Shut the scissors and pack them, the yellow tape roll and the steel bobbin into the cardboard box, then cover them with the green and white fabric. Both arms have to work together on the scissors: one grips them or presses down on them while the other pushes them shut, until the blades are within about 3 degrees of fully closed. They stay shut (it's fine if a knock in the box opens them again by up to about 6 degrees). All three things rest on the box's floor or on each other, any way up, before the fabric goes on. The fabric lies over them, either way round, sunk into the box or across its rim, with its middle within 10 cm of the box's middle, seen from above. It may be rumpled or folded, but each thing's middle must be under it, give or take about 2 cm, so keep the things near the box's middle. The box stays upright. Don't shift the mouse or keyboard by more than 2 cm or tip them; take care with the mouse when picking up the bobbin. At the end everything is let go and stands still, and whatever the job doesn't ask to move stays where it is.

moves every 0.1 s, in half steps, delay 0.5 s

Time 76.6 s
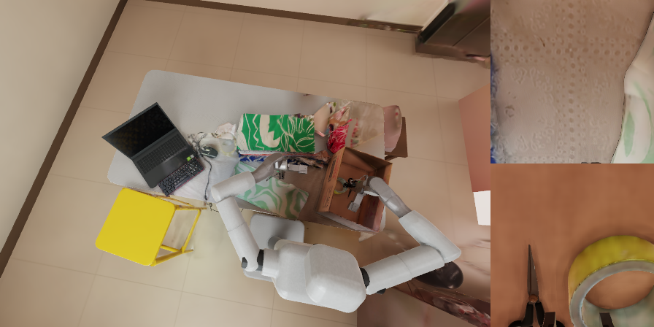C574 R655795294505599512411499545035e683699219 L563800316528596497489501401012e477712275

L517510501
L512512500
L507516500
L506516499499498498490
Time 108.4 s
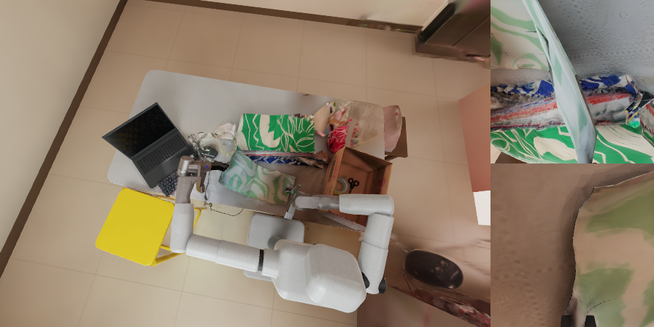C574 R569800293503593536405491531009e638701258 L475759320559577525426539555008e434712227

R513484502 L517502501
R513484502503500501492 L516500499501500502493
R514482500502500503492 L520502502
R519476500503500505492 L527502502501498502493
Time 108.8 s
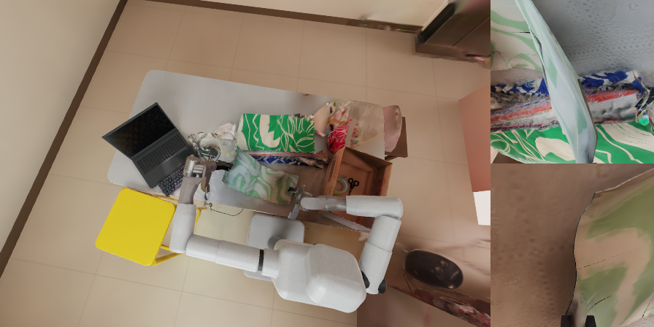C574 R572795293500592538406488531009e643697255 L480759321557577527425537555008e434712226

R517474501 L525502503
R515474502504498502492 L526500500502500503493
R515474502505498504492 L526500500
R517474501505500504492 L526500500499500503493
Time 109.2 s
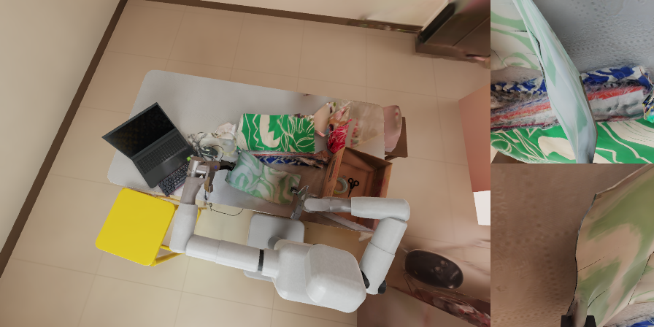C574 R575791293498592540406485530009e647693252 L484759322556577529424535554008e434712227

R517474501505500504492 L525502503499498503493
R510482501 L517502501
R510482501 L516502499501500502493
R513478502502500503492 L520500502
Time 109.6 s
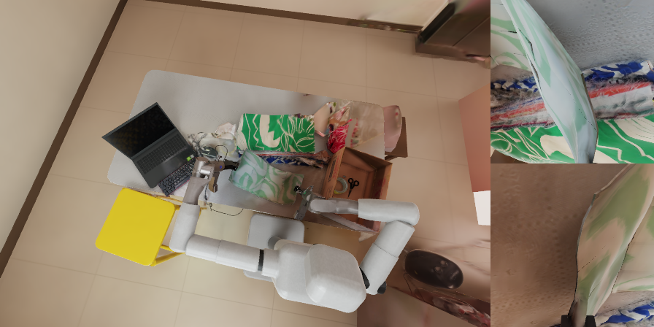C574 R579786293496590543406482529009e652691249 L489759322555578531423533554008e435712227

R515474502505500504492 L526500500501500502493
R517474501505500504492 L524500501500500504493
R515474502505500504492 L524500501
R515474502 L524498501501498502493
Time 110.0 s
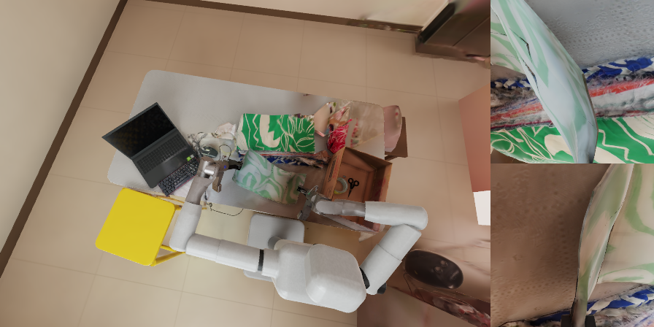C574 R581782293494590544406480529009e657689245 L493758323554578532422532554008e435711228

R515474502505500504492 L524500501
R517474501505500504492 L526500500502500503493
R510484501 L516500499
R510484501 L516498499
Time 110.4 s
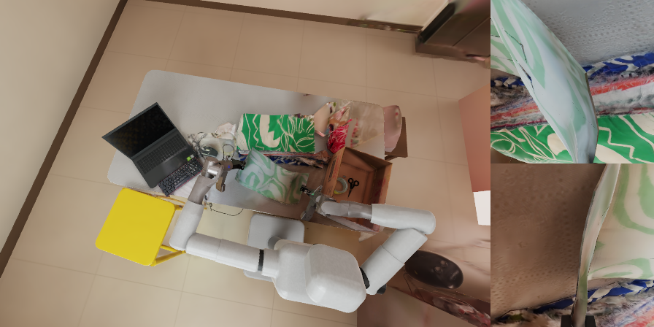C574 R584777294492588547407477528009e661687241 L498758324552579533421530553008e435710229

R513478502502500503492 L518498503498498501493
R518472503503500505492 L524496504
R517474501505500504492 L524498501501500502493
R515474502505500504492 L523498500502498503493
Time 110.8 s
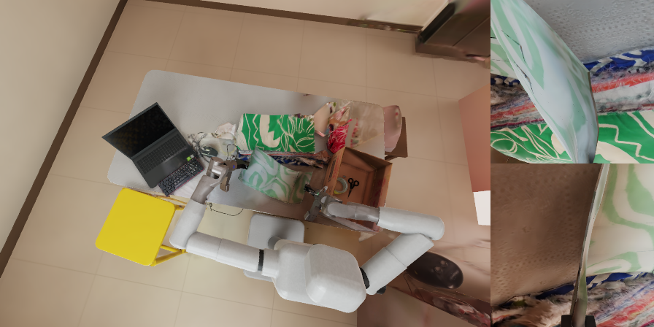C574 R587773294491587548407475528009e665686237 L502758324551579534420528553008e436709231

R515474502 L523496500e505478508
R517472504505500504492 L524494501e506474510
R517474501505500504492 L519494504
R510484501 L514498503
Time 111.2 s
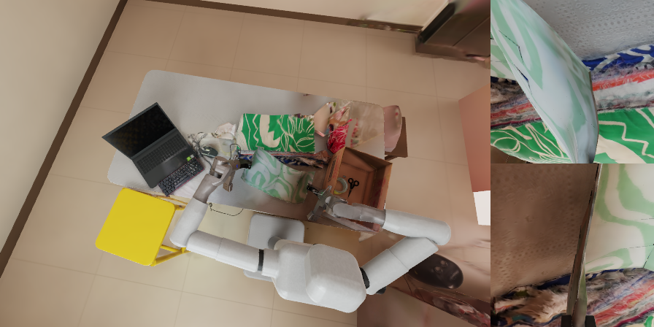C574 R590768294489586550408472527009e669686233 L506757324550579534420528552008e436708233

R510484501502502503492 L513498502499498503493
R513478502502500503492 L517496501
R517474501505500504492 L522492501
R518474503505502504492 L522492501
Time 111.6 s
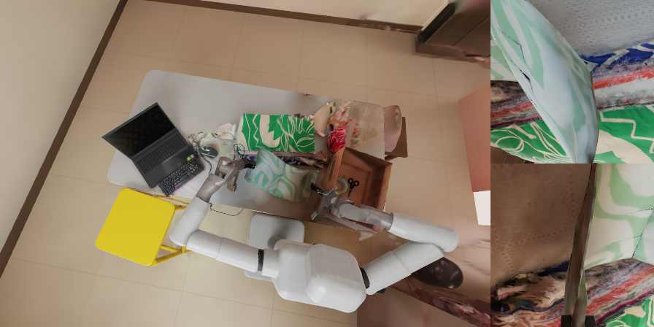C574 R593763294487584552408470526009e673685228 L510756325549580535419527552008e437705234

R517474501 L523490502501498502493
R517474501504500502492 L523490502
R517472504505500504493 L523490502499498503493
R517474501505500504493 L522492501e512476511
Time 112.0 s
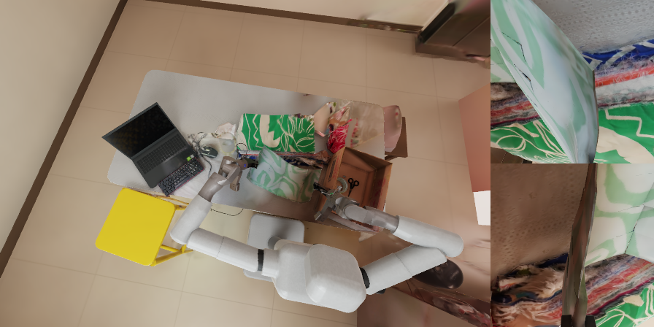C574 R595760294485583554409467525009e676686224 L514755325548580535418526551008e438703236

R511482503 L513496502
R510484501 L510496501
R513478502504500502493 L514490500
R518474503505502504493 L520488502498498501493
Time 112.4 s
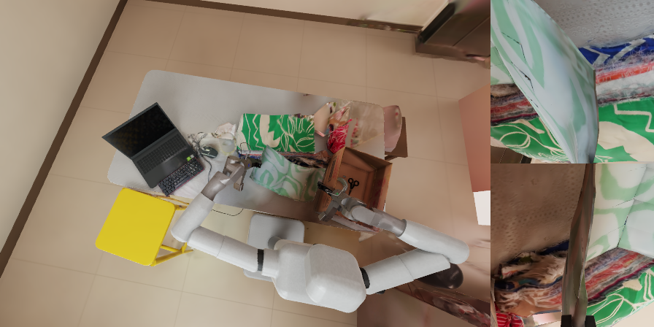C574 R599755294484582555410465525009e679687219 L518753325547581536417526549008e440700238

R518474503505502504493 L520488502
R518474503 L518488503499498503493
R518474503502500503493 L515488502
R519472504505500504493 L517488501498498501493
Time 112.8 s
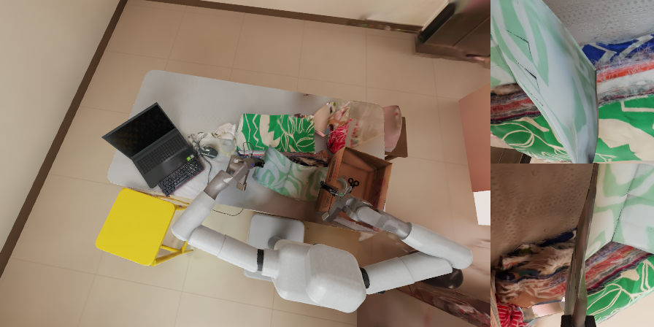C574 R602750295482580557410463524009e682688214 L522751325546581536417526549008e442697240

R519472504505502504493 L517488501
R511482503 L511492503
R513484502504500502493 L510490501498498501493
R517480501 L512486500496496500493
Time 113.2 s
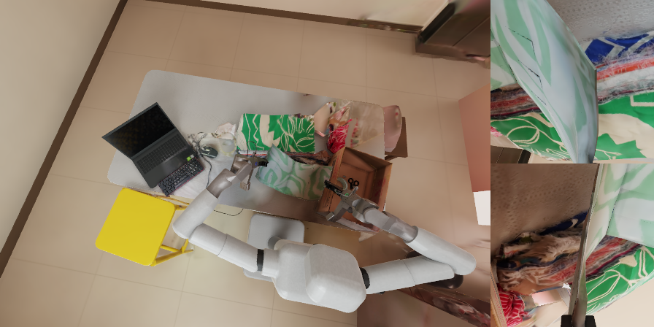C574 R605746295481579559411461523009e684689210 L526749325545582536416526548008e444694242

R520474502504502502493 L514482500
R519472504505502504493 L514482500498498501493
R521474503 L516482499496496500493
R521474503502502503493 L516482499
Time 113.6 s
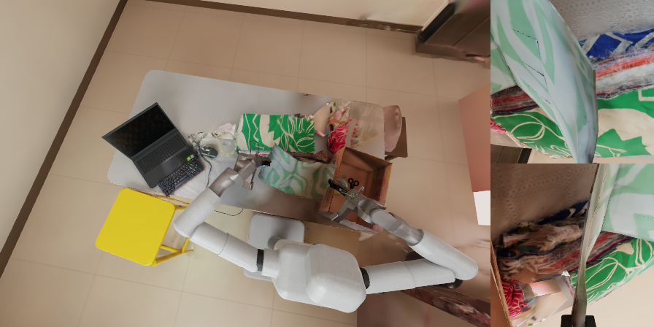C574 R608742295479577560412459522009e686691206 L529746325545582535415526546008e446691243

R521474503505502504493 L514484500498498501493
R521472503505502504493 L514484500497498502493
R514482503 L507490500
R514482503 L506486499497498499493
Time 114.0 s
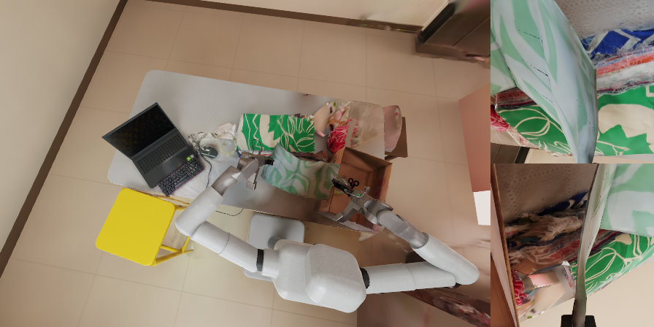C574 R611737295478576562412457522009e687693202 L532742325544583534414528544008e448688245

R518482503503500501493 L508482495494498499493
R523476502 L511476495494498499493
R523476502504502502493 L511474498494496501493
R521476503505502504493 L510474496494496501493
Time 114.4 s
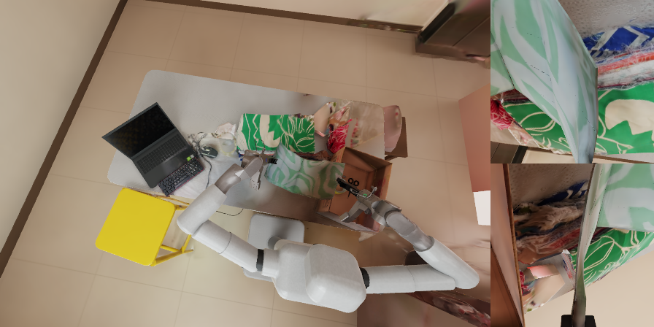C574 R615733295477574563413455521009e688695198 L535739325544584533414528542008e451684246

R523478502 L511474498496498500493e513488506
R523476502 L510476496494498499493e511492507
R523476502504502502493 L512476497494498499493
R523480502 L511476495493498500493
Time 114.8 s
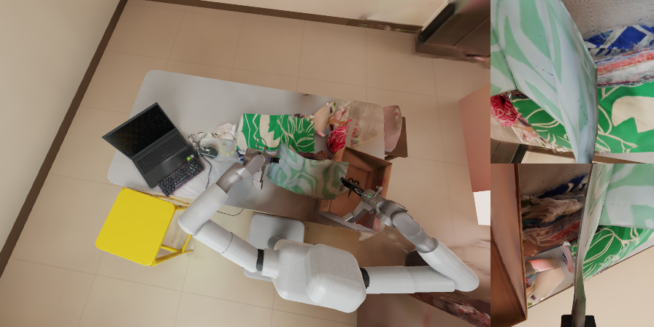C574 R618730295477573564413454521009e689696196 L537735324544584531413531539008e452681246

R522484501 L508474495493498500493
R522484501504502502493 L507474496496498500493
R522482501 L507474496494496499493e510494505
R522484501 L508474495493496500493e510496508
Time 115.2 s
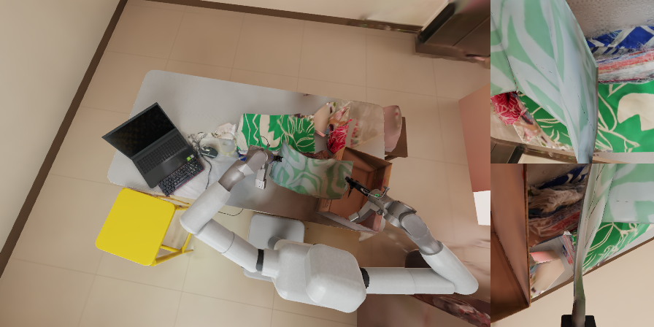C574 R622726295476572565414453520009e690698194 L539730323544585528413533536008e455678247

R522484501 L511474495493498500493
R522484501503502501493 L511474495494500499493
R522482501 L508474495494498499493
R514488500 L503486498
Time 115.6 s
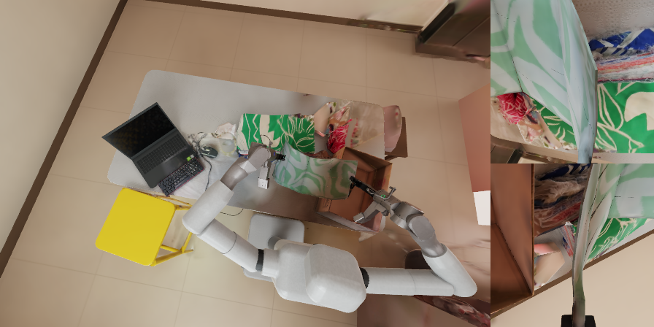C574 R626723295475570566415452520009e690700191 L541724322544586525412536532008e459674247

R516490499504502502493 L505486497497498499493e505504508
R520492497 L508482495494498499493e506504510
R524490497 L515474493493500497493
R524488497 L516476495494500499493
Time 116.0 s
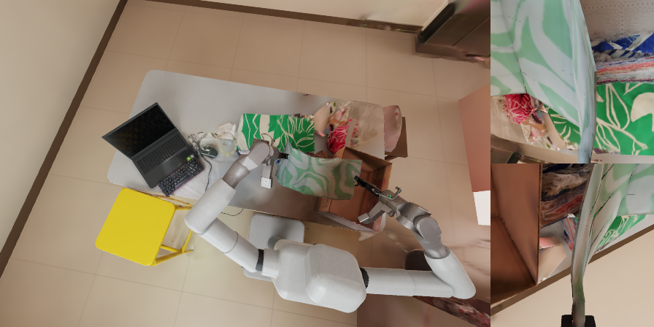C574 R630720294475570567415451519009e690702189 L544718321546586522413539529008e461673248

R525488499 L513476494494498499493
R525488499503502501493 L513476494494498499493
R524488497 L511476495494498499493e514496508
R526488496504502502493 L513476494494498499493e512498509
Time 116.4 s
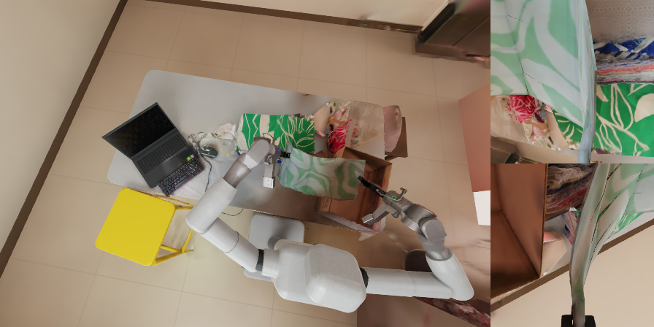C574 R633719294475569568415451519009e691704188 L546715320546587519413541527008e463671249

R516492499 L511486498
R518494498 L513490499497498499493
R523494495502502499493 L518488496
R527492495 L522484493497498499493
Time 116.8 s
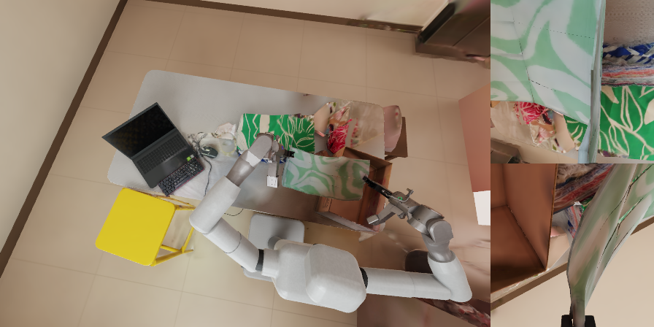C574 R637717293475568569415450519009e691706186 L548710318547587516413542524008e466668249

R527492495503504501493 L522482493494498499493
R527492495 L521482496
R528492492 L521484496497498499493
R526492493503502501493 L522482493
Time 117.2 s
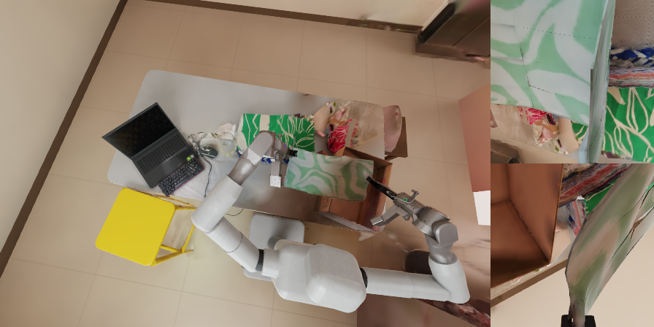C574 R641716292475567570416450519009e691708184 L551707317548586515413544522008e469667250

R527492495 L520482495496498498493
R529494494 L523486495
R529494494503504501493 L524492497
R526496493 L527492495497500499493
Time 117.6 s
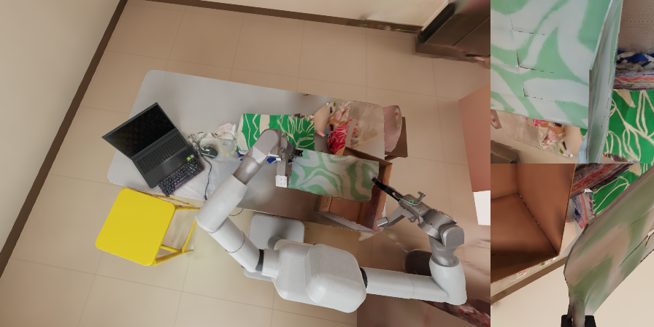C574 R646714290476567571416450519009e691711182 L556703316549586513414546520008e473665250

R526496493 L529490494
R526496493 L528492496
R526496493503502501493 L529492494499498498493
R526496493 L529492494
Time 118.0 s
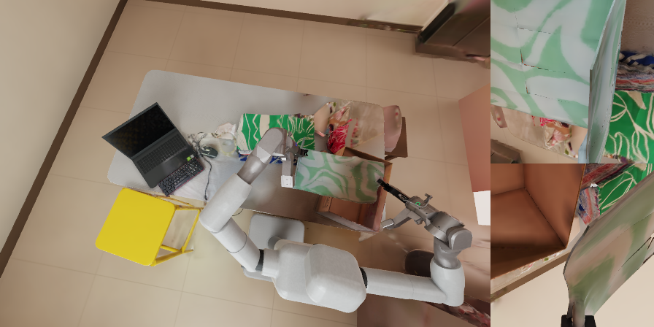C574 R651713289477566572416449519009e691713180 L561700315550586512414547518008e476663250

R528496492503504501493 L528492492496500498493
R518496496 L518494496
R517498497 L516498499
R520500495502502499493 L523500495
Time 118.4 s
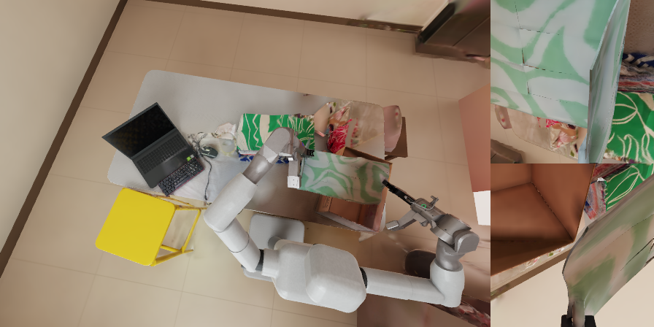C574 R656713287478565573416449519009e691716179 L566698314551586511414549517008e480661251

R525498494 L531500493501500497493
R525498494 L531500493
R525498494502502499493 L528500492
R525498494 L530500491
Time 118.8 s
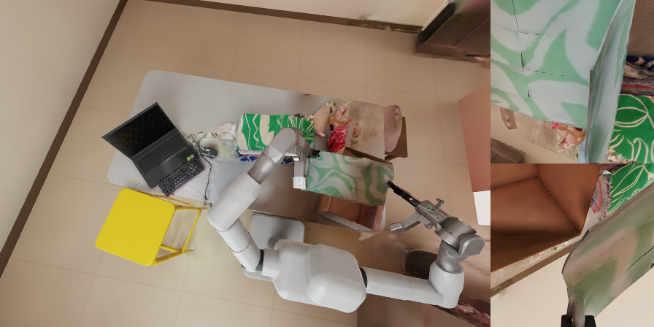C574 R660712286479564574416449520009e690718177 L571697312552585510415550516008e483660251

R525498494502502499493 L531498493499500498493
R525498494 L531498493
R515500498502502499493 L518500496
R513500499 L520504495499500498493
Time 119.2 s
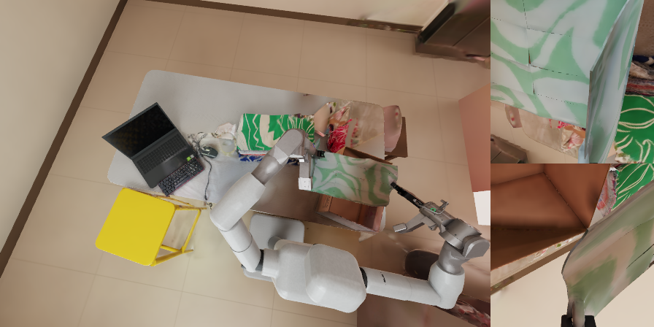C574 R664712285480564574416450520009e690719176 L576696311552584510415551516008e485660251

R515500498501502497493e499494491 L525504494
R520500497e498494489 L530508491501500497493
R520508497499504498493 L530508491
R521508499 L527508490
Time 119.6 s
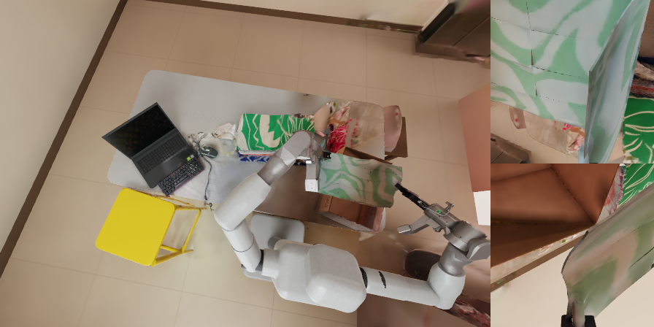C574 R668712284481563575415451521009e690721175 L581696310553584510416551516008e488659252

R520504497499502498493 L530506491
R520504497 L530506491502500499493
R520504497499502498493 L530506491
R513504499 L517504494
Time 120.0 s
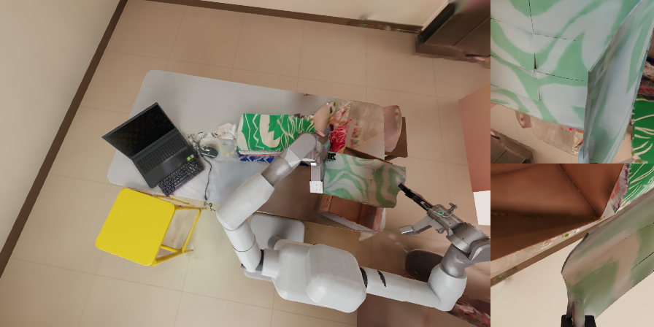C574 R671712283483563576415452521009e690720174 L587696309555583511417553516008e490658252

R512502500501502497493 L517506494501502497493
R513504502500502496493 L521508492
R514504503 L525514487
R514502503500502496493 L526514489
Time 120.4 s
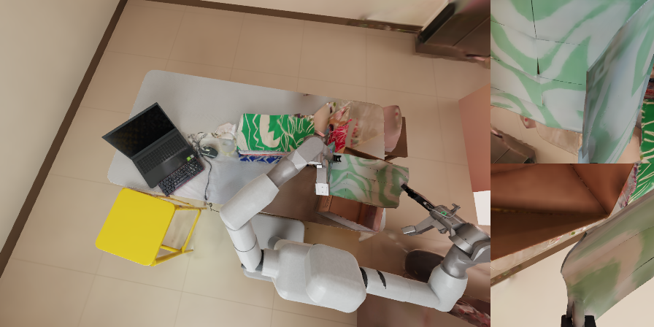C574 R675712283485563576414453522009e689721173 L593697307555582512417554516008e492658252

R514504503499502494493 L526514489502502499493
R511504503e500488496 L527514490e504506510
R512504504498500497493e500488496 L528514488501500497493e505508511
R514510503497502495493 L528514485
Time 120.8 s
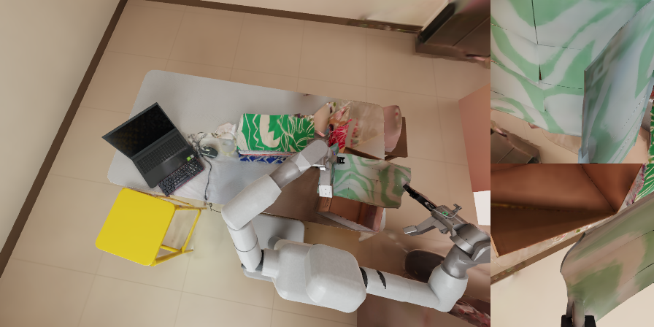C574 R678712283488563576413456523009e689721173 L597699305557581512418555517008e494658252

R508508502 L517510489
R504506502498500497493 L515514493
R503508505 L518518491502502499493
R505508508497500495493 L523522488
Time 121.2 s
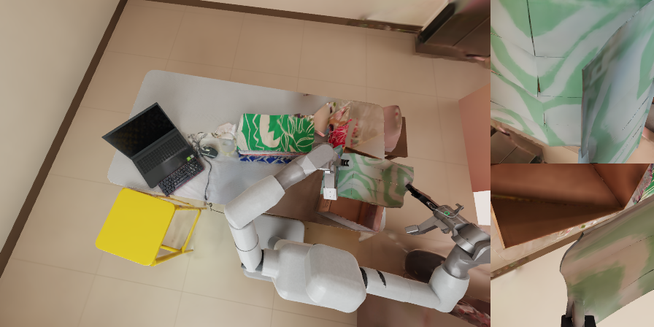C574 R680712284490564576412459524009e689720173 L602701303558580513419556517008e495658253

R507510507497500495493 L522522486501502497493
R505510508497500495493 L523522488
R504512507497500495493 L520522487
R504512507496500493493 L521520489502502499493
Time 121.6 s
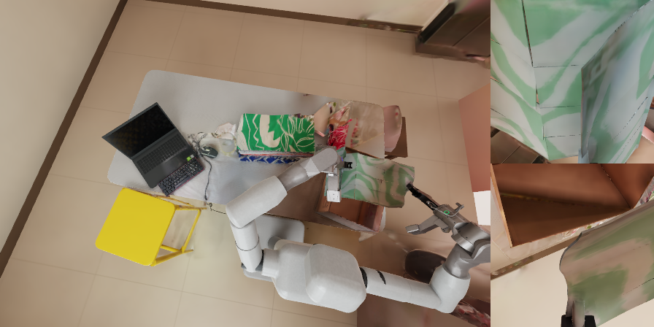C574 R681712284492565576411461524009e690719173 L605703302559580513420557518008e496658253

R504512507496500493493 L523522488
R503508505 L514516492
R500512504 L512518493500502500493
R500516504496500498493 L513522494
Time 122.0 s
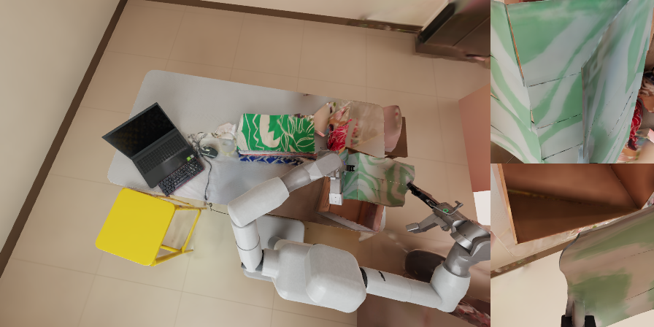C574 R682714285495566575409466525009e690718175 L610706300561578513421558519008e498658254

R500522504494500494493 L515530490502502499493
R501520506496500493493 L518530491e504510514
R500520507495500496493 L516530492502502499493e505512516
R499520506495500496493 L519528488
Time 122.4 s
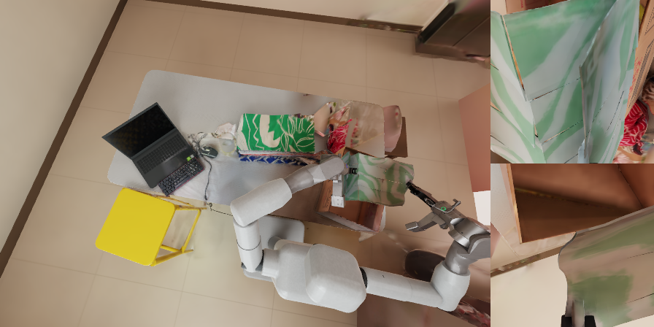C574 R683714286497567574408468525009e690717175 L613709299561578514421559520008e499659254

R499520506494500494493 L517530489500504500493
R499520506494500494493 L517530489
R500514504 L510520494
R501518502 L510522496501502502493
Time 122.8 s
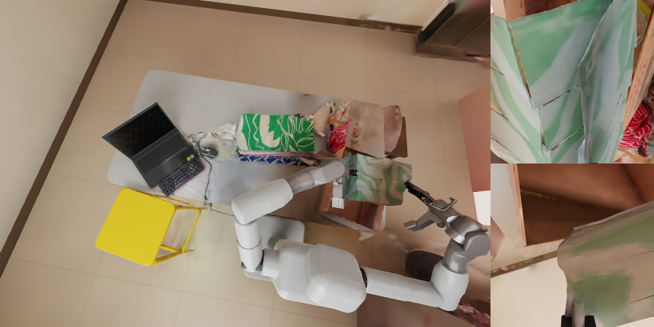C574 R683717287499569573407472525009e690717176 L617713298563577515422559522008e500660255

R499524503496500498493 L511526498503502501493
R498530501493500497493 L512534497502504499493
R497528502493498497493 L512534497e506516517
R497528502493498497493 L511534498501502502493
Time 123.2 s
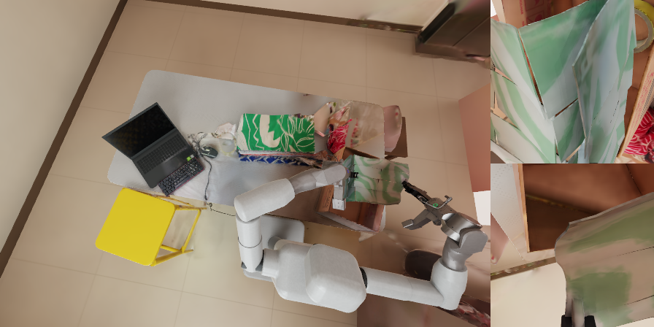C574 R683720288501571571406476526009e690716177 L620718297563576515423559524008e502661257

R496530500493498497493 L514532496
R494530501493498497493 L516530495502504499493
R496528500493498497493 L513532499
R497520502 L504526500
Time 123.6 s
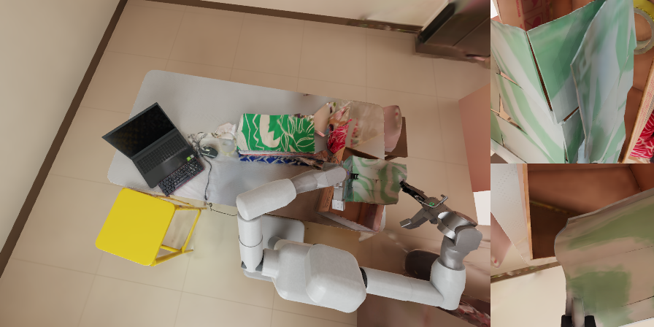C574 R683724288503572569406479526009e690716177 L622722297564575515424559526008e504662258

R497522499496500498493 L504528500501502502493e503518517
R496528498494500499493 L505534504e505522520
R495534496493498500493 L508536502499504503493
R495536496493498497493 L511530503501504502493
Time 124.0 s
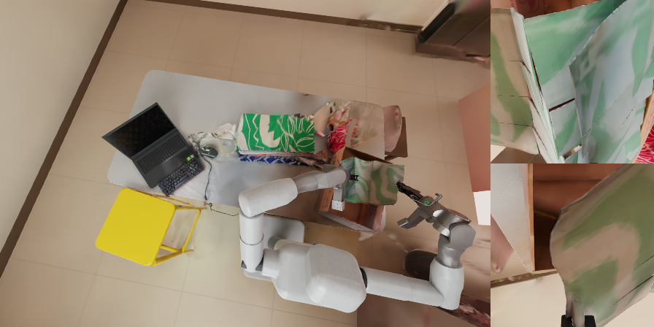C574 R682729289504575566405482525009e690716177 L625727296565574515425560528008e505665261

R495536496493498497493 L510532505503504501493
R495536496493498500493 L509532506
R497534495493500500493 L509532506503502501493
R497534495493500497493 L510530505e505528520
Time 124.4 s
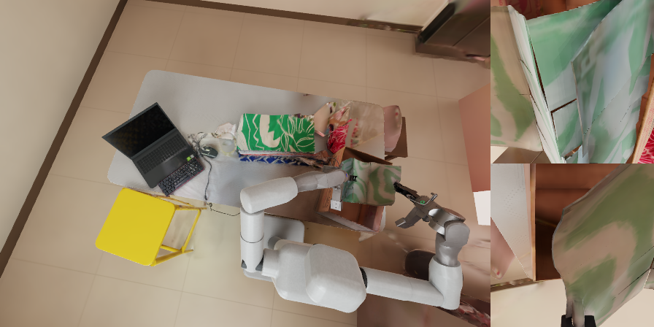C574 R681733288504577564404484525009e690717177 L627733297565575515425559531008e507667263

R496524498 L507522503e501526521
R496524498496498500493 L506518501497502499493
R497524495 L506516506
R499528494494500501493 L506520506501502502493
